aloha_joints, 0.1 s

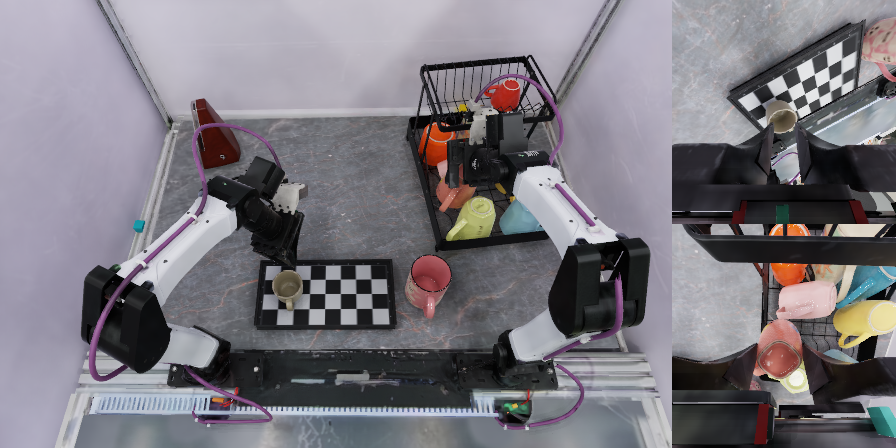R joints 7 89 69 -28 -4 1, 400 -239 172, 66 17 -73, 17 -98 -7, 72. L joints -26 79 63 -59 15 -6, 207 154 145, 11 -35 -93, -38 -88 28, 33. Camera -171 20 942, 50 3 -87, 1 -100 -3
[-0.451, 1.380, 1.100, -1.027, 0.259, -0.107, 0.38, 0.123, 1.554, 1.209, -0.483, -0.076, 0.010, 0.82]

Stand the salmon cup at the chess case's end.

[-0.401, 1.345, 1.120, -0.972, 0.382, -0.172, 0.39, 0.201, 1.454, 1.256, -0.447, -0.073, 0.197, 0.36]
